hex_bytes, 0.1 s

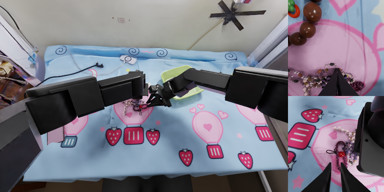R 24 547 265, -74 64 -19, -26 -1 97, 16. L -29 586 317, 1 100 1, 100 -1 0, 0. Base. Camera 599, 0 87 49, 100 0 0

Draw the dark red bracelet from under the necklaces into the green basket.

7ED8198197F18027EED6A800800800800800800FFF800800800
